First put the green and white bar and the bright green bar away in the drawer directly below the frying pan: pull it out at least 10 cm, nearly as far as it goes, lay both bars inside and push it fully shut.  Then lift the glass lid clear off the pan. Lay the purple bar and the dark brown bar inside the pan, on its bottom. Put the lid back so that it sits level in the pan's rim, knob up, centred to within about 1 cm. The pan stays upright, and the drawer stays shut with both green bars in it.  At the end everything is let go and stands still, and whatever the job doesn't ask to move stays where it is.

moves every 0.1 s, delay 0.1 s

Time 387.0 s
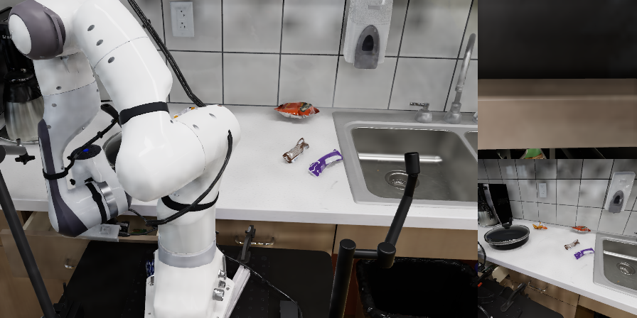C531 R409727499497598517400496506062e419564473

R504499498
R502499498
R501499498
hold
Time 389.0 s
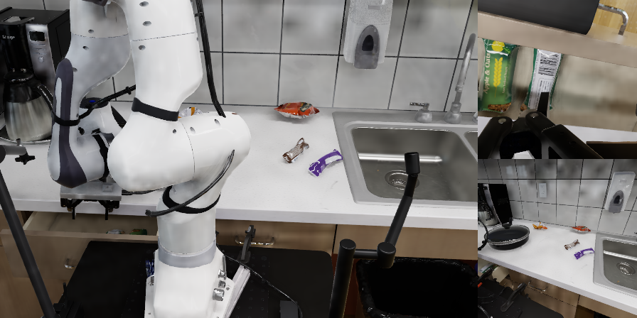C531 R403697493480598509404483478079e450537463

R488475476506461506500
R491482470498460502505
R496487468493461498500
R501500465491461494500e566512537
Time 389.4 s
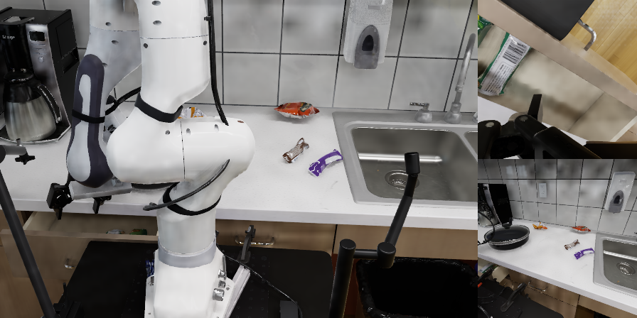C531 R398690485470595504421477442087e459535463

R498508464492458493500e556521546
R492518465496456494500e525525547
R488526468499456496500
R489541468503459493500
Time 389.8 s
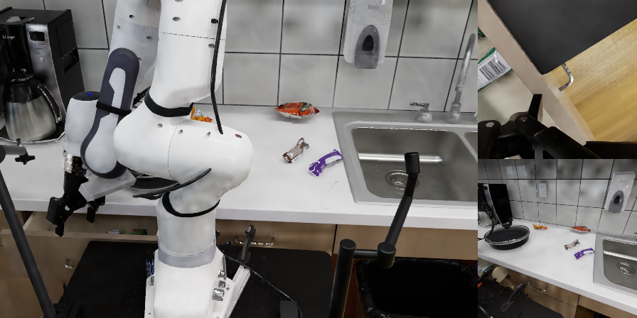C531 R399692472479597488449478417087e468537470

R492554469508461490500
R494566475511468486500e403538512
R494576480514475483500e396547508
R493581489516486482500e401555507
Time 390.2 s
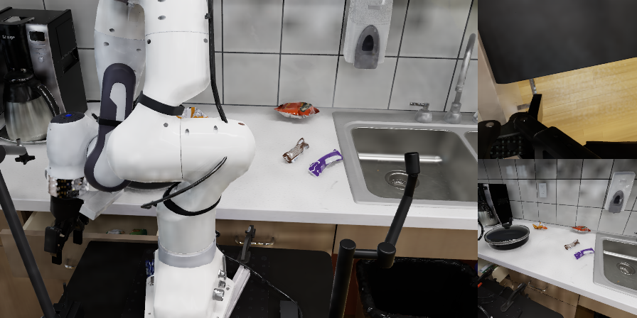C531 R397703461490598485480483403087e455545478

R492585496516494482500e410562507
R492568510513500487500
R495550522510502492500
R499531531507502496500
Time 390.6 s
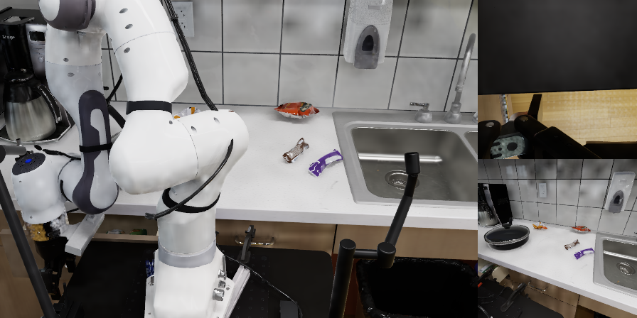C531 R395722455507600497488498401087e432557478

R502518534506502499500
R504511540509501499500
R504509545512501499500
R505510555517501499500
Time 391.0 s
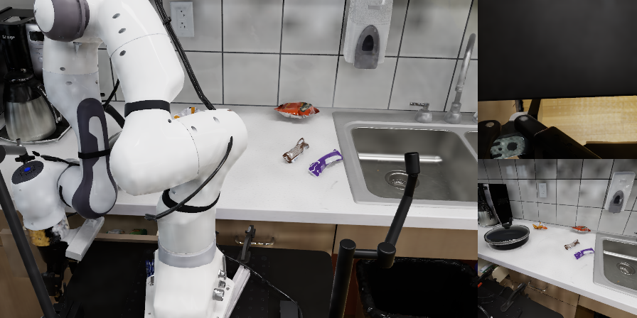C531 R395727461508600500487501401087e429561480

R505512567521501498500
R506513575523501498500
R506513578524502497500
R505512573521502498500
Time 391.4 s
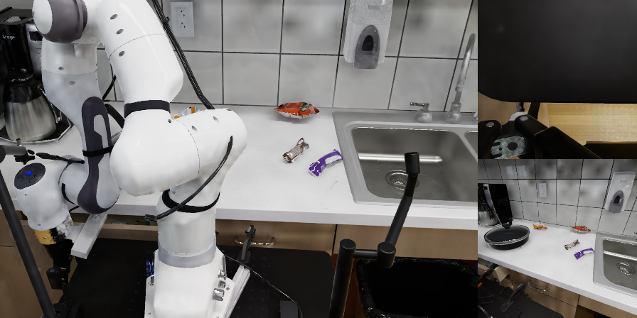C531 R396729473509599514487515402087e428562480

R504511567519502498500
R504509557514501499500
R504507549510501499500
R503506543507501500500
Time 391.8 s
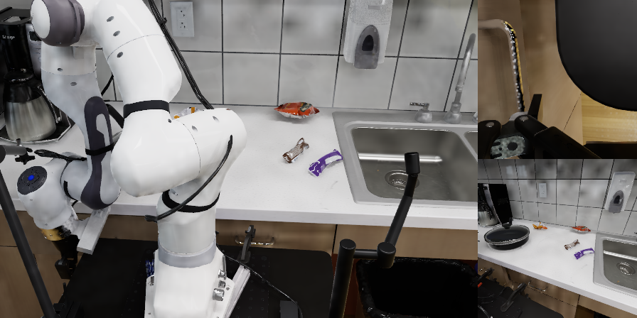C531 R397731486511596526487527405087e427563480

R503505540506500500500
R503505535505500500500
R503505532505499499500
R503504527504499499500
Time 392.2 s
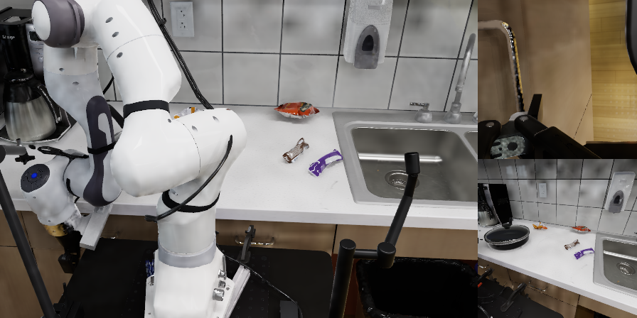C531 R397731492511595528485529406087e427564481

R503504524504499499500
R503504523504499499500
R503504523504499499500
R503504524504499499500
R503504524504499499500
R503504523504499500500
R503504523504499500500
R502503523504500500500
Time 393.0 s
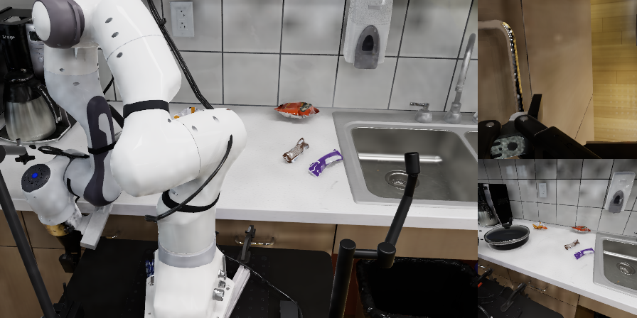C531 R397731492511595528486530405087e427564481

R502503523504500500500
R502503523504501500500
R501498511503501500500
R499493499501501500500
R503474490501503503500
R507455481500505505500
R516432481499508507500
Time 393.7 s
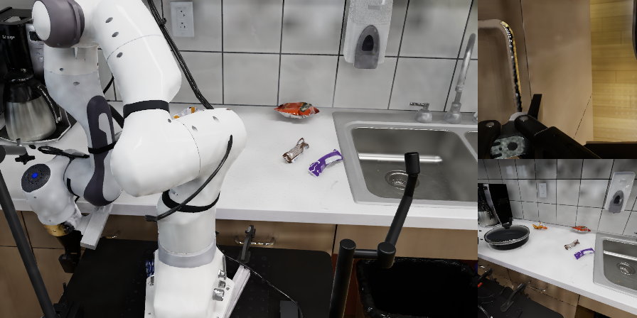C531 R397730491510596528486529405087e429562480

R524414486500509508500
R531403494501509506500
R536399498501507503500
R539400507500503500500
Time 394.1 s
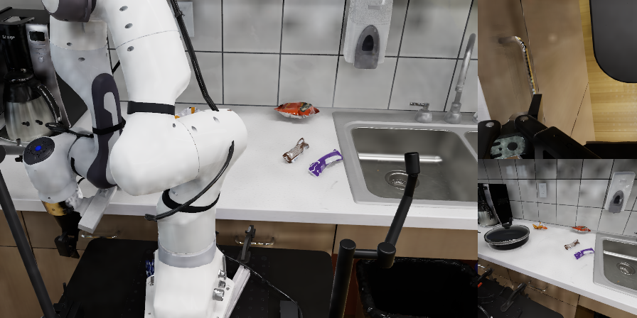C531 R400711488506597524476525406087e439547470

R540403514500500499500
R542411528498496497500e572454397
R543416539497494495500e565468406
R544421552494491494500e557479424
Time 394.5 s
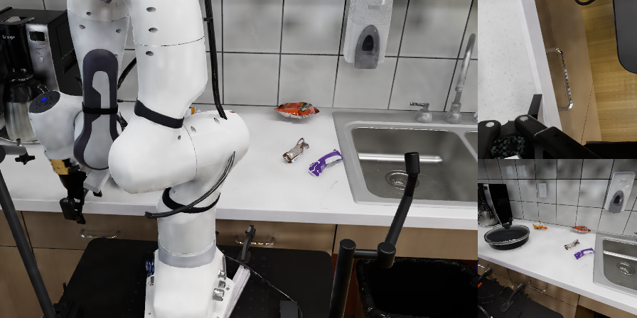C531 R407688493508597522474523406087e455531450

R546425562492488493500e549487442
R546429567490484495500e542492460
R543434568488481497500e533495477
R538440568488478499500
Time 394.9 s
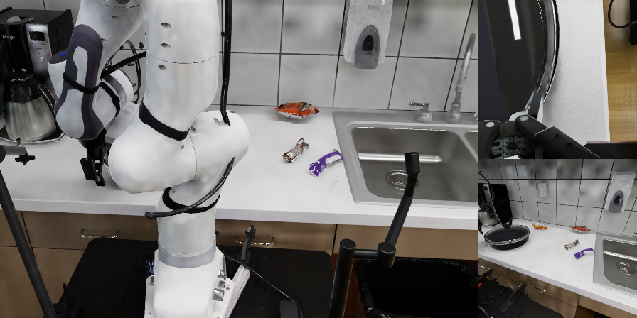C531 R418670509511598517484519403087e466527436

R534446566488476500500
R531454562488476502500
R527461558488476503500
R522470550490478503500
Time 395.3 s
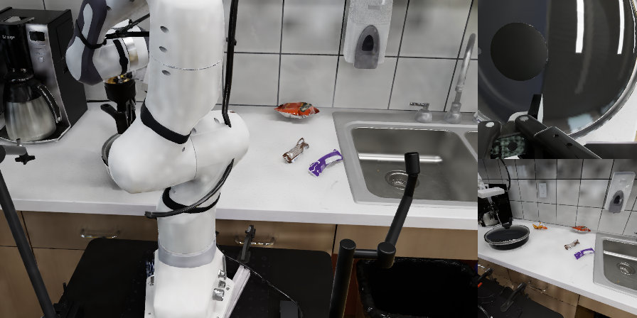C531 R430653530506599509506509401087e472526435

R518477544491481503500
R512486532493486501500
R508492524494490501500
R504496515495494500500
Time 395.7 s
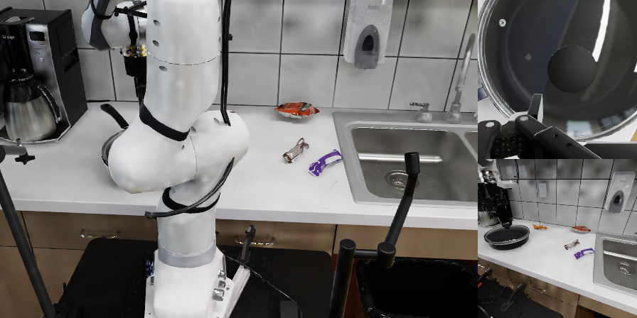C531 R437645542500600504525504403087e472527439

R503497510495496500500
R503498506496498499500
R502499503497499499500
R502500501
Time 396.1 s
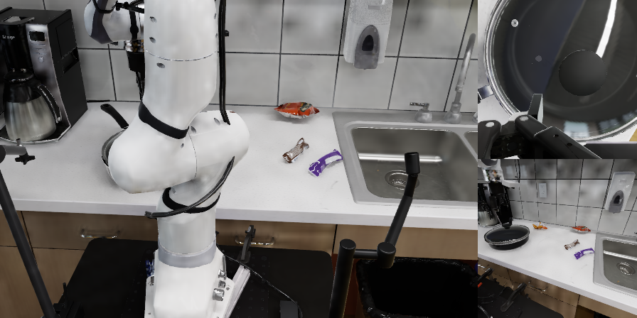C531 R437644545500600502529502404087e471527442

R502500500
R502500500
R502500500
hold
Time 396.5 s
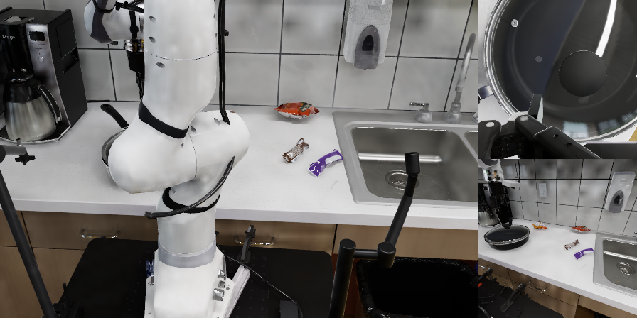C531 R437644545500600501529501404087e471527443

hold
hold
hold
hold
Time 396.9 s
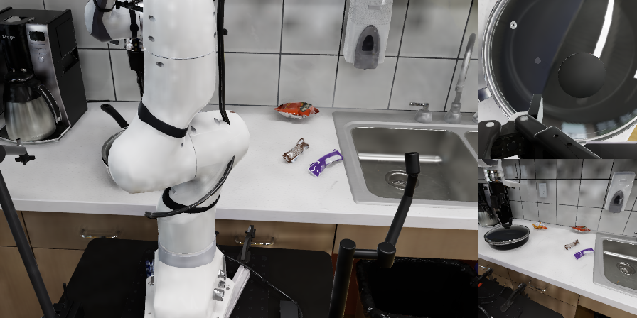C531 R438644546501600500529500404087e470527443

hold
hold
R499510500499500505500
R498520500497500509500
R499535501497500511500
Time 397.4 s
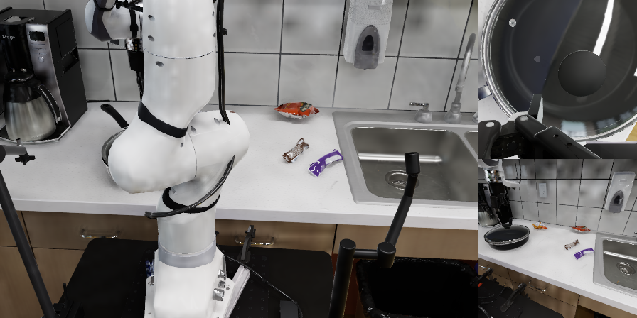C531 R437645545498600498529499404087e470527444

R500546503497500511500
R501547503499500508500
R501542502501500505500
R501531502
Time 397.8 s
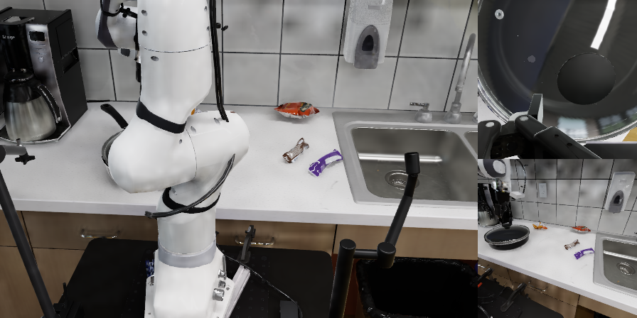C531 R437656545486599493529497404087e467529451

R501521501
R501513500
R501509500
R501506499
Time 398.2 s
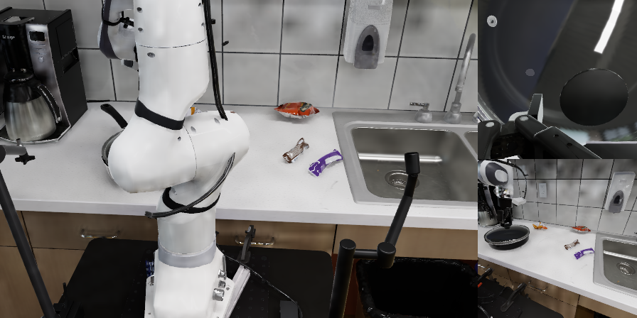C531 R437663546485599493530497405087e465530455

R501504499
R501504499
R500503499
R501503499
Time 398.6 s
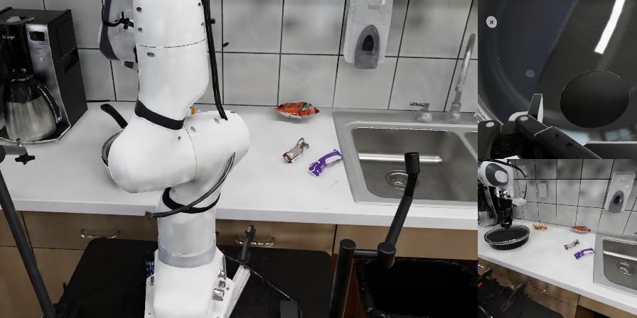C531 R437663546485599493530498405087e464531455

R500503498
R499501498
R498499498
R499498499
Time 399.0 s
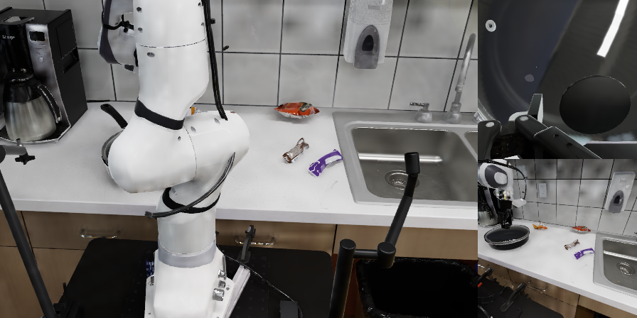C531 R437664546485599495529500404087e464531455

R499497499
R500497499
R500497499
R501498499
